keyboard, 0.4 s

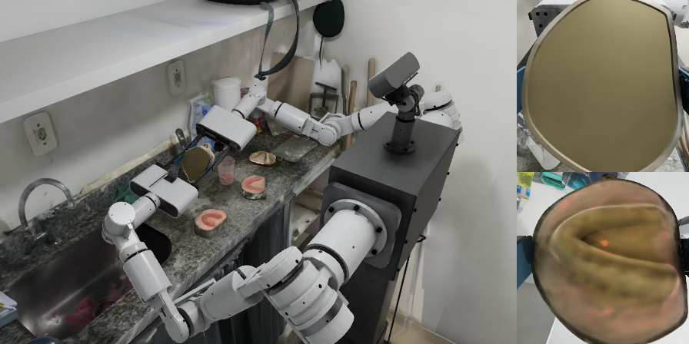R -169 661 1035, -52 31 -80, 85 23 -47, 87. L -184 664 1011, 49 -4 87, 85 23 -47, 87. Camera 948, 0 56 83, 100 0 0

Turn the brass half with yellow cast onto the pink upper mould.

R> d1 r1 z7 L> x40
